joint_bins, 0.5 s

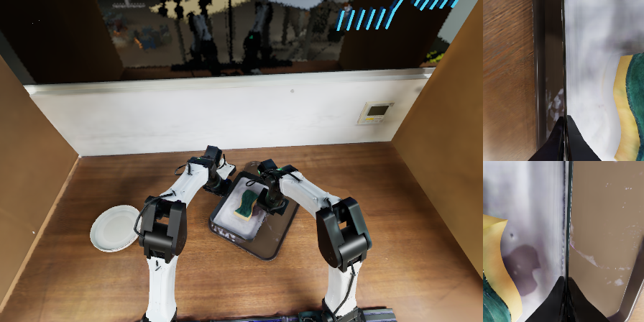R joints 21 111 85 -59 -4 54, 358 -94 82, 6 11 -99, -52 -85 -12, 3. L joints -18 124 103 -53 15 11, 448 62 88, 16 -33 -93, -51 -83 21, 3. Camera -69 26 889, 65 -3 -76, -6 -100 -1

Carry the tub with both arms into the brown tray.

104 134 123 138 125 109 0 114 161 170 121 125 118 0
